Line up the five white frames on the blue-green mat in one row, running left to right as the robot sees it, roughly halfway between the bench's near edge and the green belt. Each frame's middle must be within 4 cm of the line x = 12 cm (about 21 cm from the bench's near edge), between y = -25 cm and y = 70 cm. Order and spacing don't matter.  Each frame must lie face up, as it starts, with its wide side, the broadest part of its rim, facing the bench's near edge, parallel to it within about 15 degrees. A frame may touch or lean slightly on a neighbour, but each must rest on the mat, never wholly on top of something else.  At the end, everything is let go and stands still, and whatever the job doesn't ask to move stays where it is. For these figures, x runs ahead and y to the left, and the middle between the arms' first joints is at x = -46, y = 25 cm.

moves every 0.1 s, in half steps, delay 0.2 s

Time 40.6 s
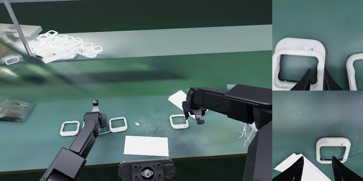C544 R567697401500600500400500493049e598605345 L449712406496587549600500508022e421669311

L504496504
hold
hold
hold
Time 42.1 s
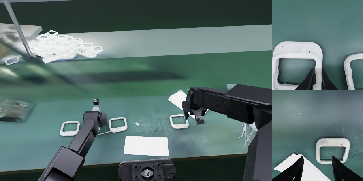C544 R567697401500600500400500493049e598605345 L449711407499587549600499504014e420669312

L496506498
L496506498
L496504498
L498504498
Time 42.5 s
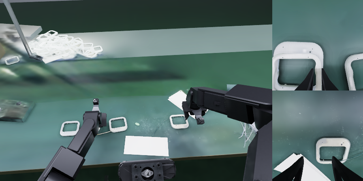C544 R567697401500600500400500493049e598605345 L449712407499587549600499504014e420668312

L498504498
L496504498
L496504498
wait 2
L498502500500500502486
L498502500500500502486
L498502500500500500492
L498502500500500500492
L498494500500500500492
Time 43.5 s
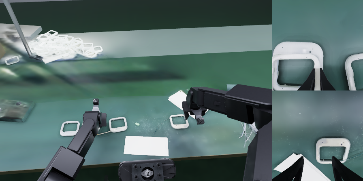C544 R567697401500600500400500493049e598605345 L449712407499587549600499504008e420668312

L498488500
L500476500
L502464502
L506458504
L512450507508502501492
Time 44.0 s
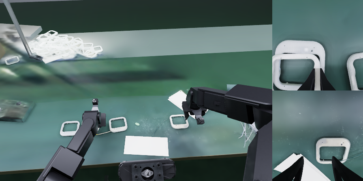C544 R567697401500600500400500493049e598605345 L448712406498588547600500504008e419668312

L515454511508504499492
L513462511508504499492
L511472509506502500492
L512476507506502500492
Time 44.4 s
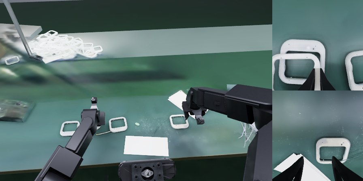C544 R567697401500600500400500493049e598605345 L447708406498589546600499505008e418667312

L511476509506504500492
L511476509506504498492
L511476509506502498492
L510480507
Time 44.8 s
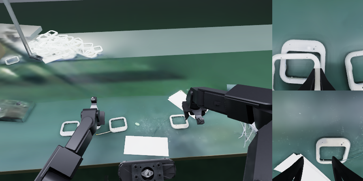C544 R567697401500600500400500493049e598605345 L447707406498588547600499505008e418667312

L508490505
L504496500
L504498500
hold
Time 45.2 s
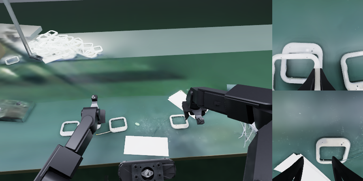C544 R567697401500600500400500493049e598605345 L448705407499587548600499504008e418667312

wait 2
L482500497
L462498495
L420500490
L387504486
L365504482498494502492
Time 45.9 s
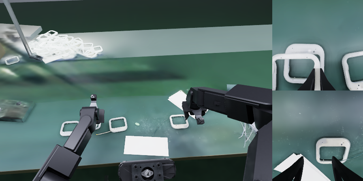C544 R567697401500600500400500493049e598605345 L445704407499587549600499502008e416666311

L365512476496494500492
L367518477496494500492
L359524474494492500492
L366538472494492500492
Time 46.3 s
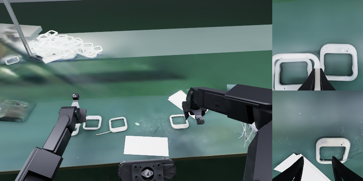C544 R567697401500600500400500493049e598605345 L424701406499586552600500502008e404662306

L372548473494490500492
L409562476492492497492
L437566480492492497492
L469554484492494497492
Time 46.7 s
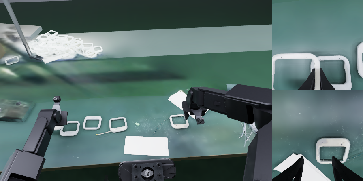C544 R567697401500600500400500493049e598605345 L402704404497585552600501504008e395658301

L485544485494496498492
L495530490
L495526488494498498492
L495524488494498498492
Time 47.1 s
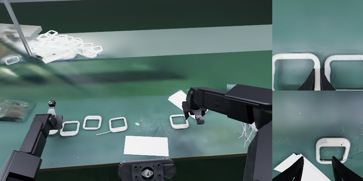C544 R567697401500600500400500493049e598605345 L396709403496586551600501506008e395657301

L497520490494498498492
L497520490
L497520490e506510496
L501514492e506510496
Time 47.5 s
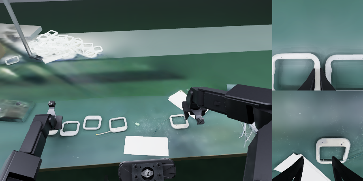C544 R567697401500600500400500493049e598605345 L395710403496586551600501506008e395657301

L504510496
L502508496
L500504498
hold
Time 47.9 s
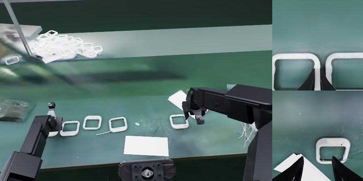C544 R567697401500600500400500493049e598605345 L396712402497587549600499506008e395658300

hold
hold
hold
hold
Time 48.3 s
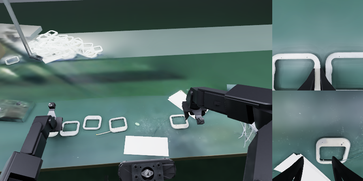C544 R567697401500600500400500493049e598605345 L396712401497587549600500506008e395658300

L500498500500500500514
L500498500500500500507
L500482500500500500508
L500468500
L520448507498502500513
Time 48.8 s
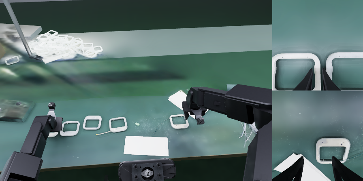C544 R567697401500600500400500493049e598605345 L396712401497588548600500507017e396658300

L543432513496504500513
L583442522488506499516
L616450532482508499509
L654470539476514496506
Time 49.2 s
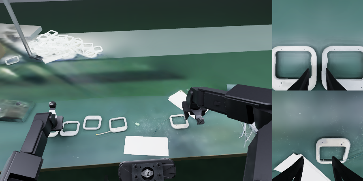C544 R567697401500600500400500493049e598605345 L398708398497592539600500509030e397658302

L658480533474514498500
L640492528472510500500
L627506523468506502500
L611520518470504502500
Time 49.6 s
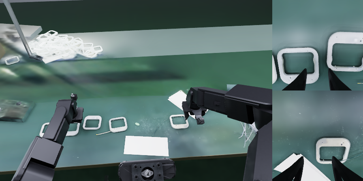C544 R567697401500600500400500493049e598605345 L426704403501598521600498503037e409657315

L601522517472504502500
L555520510482502503500e553462550
L520514507490500503500e524468530
L490504501496500504500
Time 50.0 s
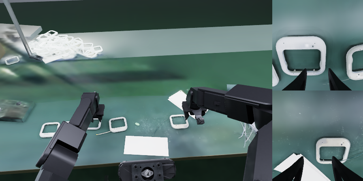C544 R567697401500600500400500493049e598605345 L449708406502600502600498499037e425653329

L486500503
L492492505
L492492505
L492492505
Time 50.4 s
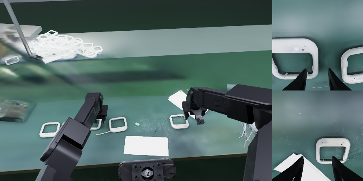C544 R567697401500600500400500493049e598605345 L451710406502600498600498500037e428650332

L492492505
L496492506
L496494506
L494498502
L496500500
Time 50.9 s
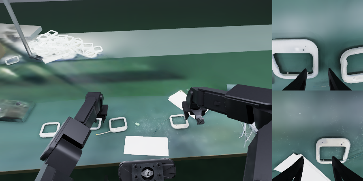C544 R567697401500600500400500493049e598605345 L450709406501600499600499499037e428650332

L496500498
L496500500
L496500500
hold
hold
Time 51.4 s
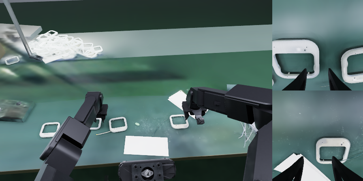C544 R567697401500600500400500493049e598605345 L450709407501600499600499499037e428649332

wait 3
L500512494
L499526490
L501530490
L501536484
L501534486
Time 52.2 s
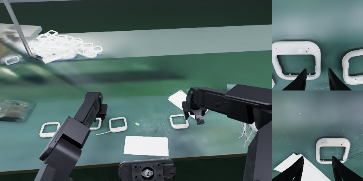C544 R567697401500600500400500493049e598605345 L449710407501600501600499499037e427650332

L503528490
L505520490e502496504
L509514493e502496504
L502504496
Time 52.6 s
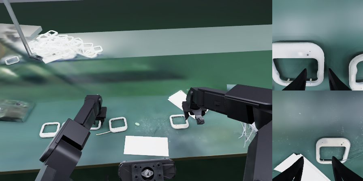C544 R567697401500600500400500493049e598605345 L449714406501600500600499500037e428651331

L498504498
L498504498
L498504498
L498502498
hold
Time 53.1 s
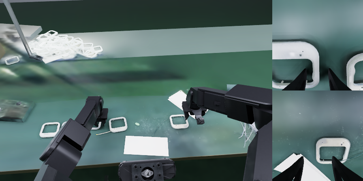C544 R567697401500600500400500493049e598605345 L450715405501600499600499499037e428650331

hold
L500500500500498500462
L500500500500498500462
L500500500500500500476
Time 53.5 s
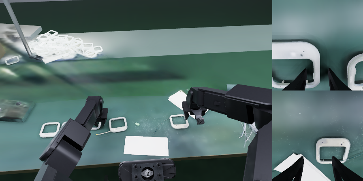C544 R567697401500600500400500493049e598605345 L450715405501600499600499499030e428650331

L502500500500500500492
L502484502500500500492
L502468500500500500492
L502460502e478480502
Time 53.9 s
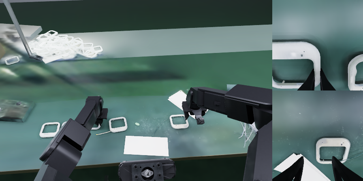C544 R567697401500600500400500493049e598605345 L450715405501600499600499500008e427650331

L504456506e476478504
L503464508504504502492
L509472511506504500492
L512484507
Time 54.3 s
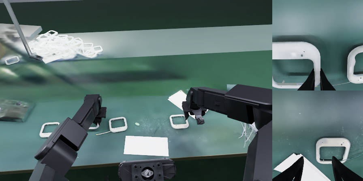C544 R567697401500600500400500493049e598605345 L448710404501600497600499502008e425648331

L508490505
L504492504
L504492504
L504492504
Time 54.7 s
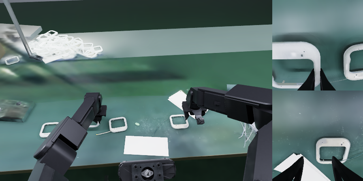C544 R567697401500600500400500493049e598605345 L449709404501600498600499501008e424647332

L504492504
L504492502
L502496502
hold
hold
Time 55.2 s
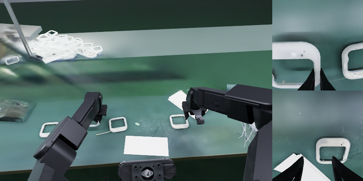C544 R567697401500600500400500493049e598605345 L450708405501600499600499500008e424647332

hold
L496494496500510500492
L494486494500522500492
L487486489500544500492
L487490485500560500492
